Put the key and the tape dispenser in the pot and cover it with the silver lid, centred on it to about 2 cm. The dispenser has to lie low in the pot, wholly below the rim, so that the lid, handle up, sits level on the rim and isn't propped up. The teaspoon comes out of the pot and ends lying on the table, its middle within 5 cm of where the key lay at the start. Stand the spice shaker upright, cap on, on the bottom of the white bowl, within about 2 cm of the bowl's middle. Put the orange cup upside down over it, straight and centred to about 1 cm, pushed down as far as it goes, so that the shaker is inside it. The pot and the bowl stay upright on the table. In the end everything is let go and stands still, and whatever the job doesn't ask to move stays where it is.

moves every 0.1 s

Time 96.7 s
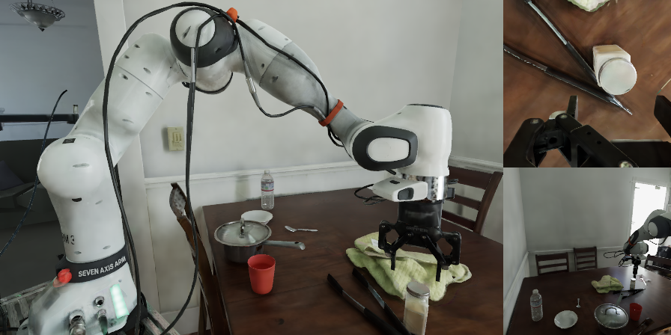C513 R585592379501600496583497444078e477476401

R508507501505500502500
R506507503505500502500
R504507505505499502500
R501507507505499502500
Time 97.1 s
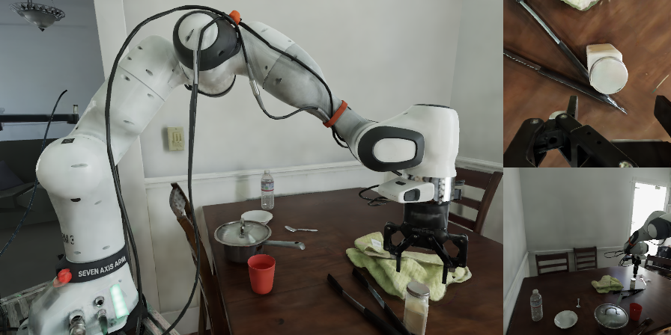C513 R587592377501600496582497443078e478477400

R500507509505499502500
R499507509505499502500
R499506509505499502500
R500505506504499501500
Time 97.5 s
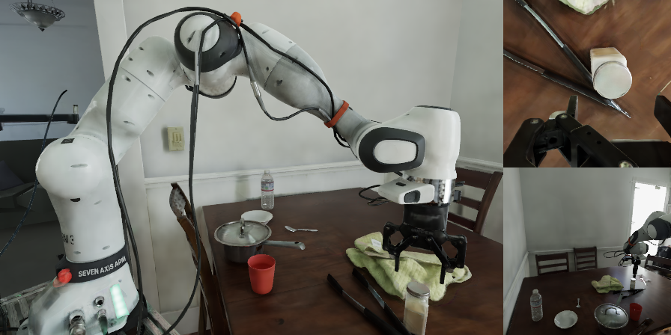C513 R586593379500600498582499443078e479478400

R501504503
R500502501
hold
hold
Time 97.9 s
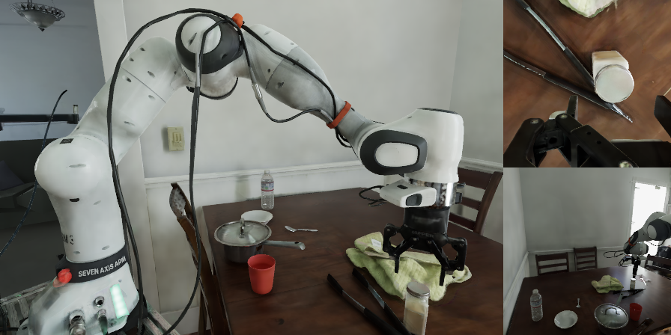C513 R587594380500600500583500444078e480479400

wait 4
R503508504500496500500
R507517508500492500500
R507526507500492500500
R507532503499495500500
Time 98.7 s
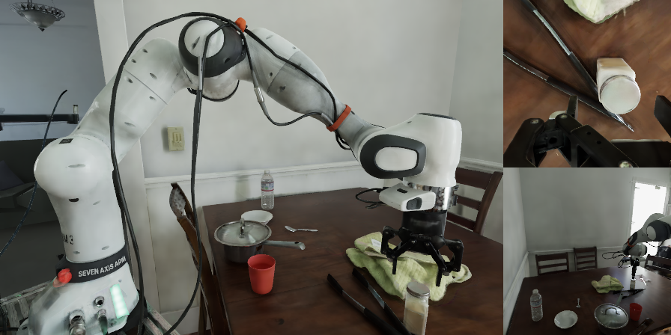C513 R586598382498600501586502449078e481480400

R506532498
R508523496
R509518496499500497500
R509514497499500497500
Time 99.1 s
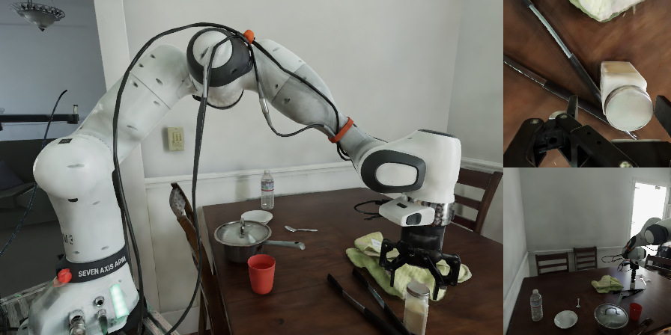C513 R586605382496600501586503450078e483484400

R509513498499500496500
R508513498499500496500
R508513498499500497500
R507513497499499497500
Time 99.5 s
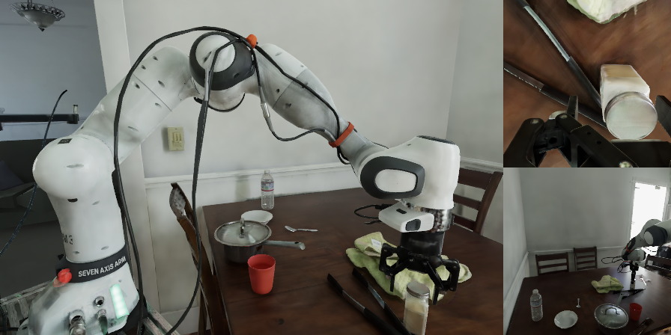C513 R586608382497600501586503450078e484486400

R507513497499499497500
R508511497499500497500
R508508497499500497500
R508505498499500497500
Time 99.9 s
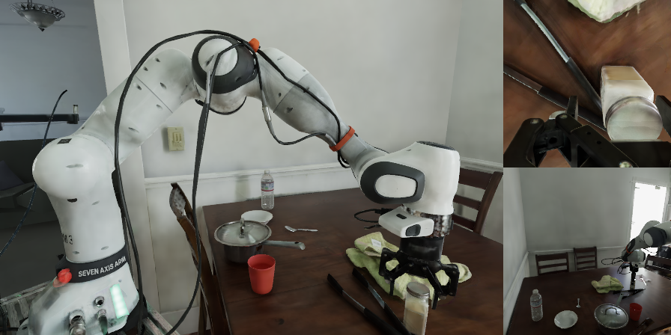C513 R586611382496600500587503450078e485487400

R508503498499500496500
R507502498500500496500
R507502498500500497500
R504503498
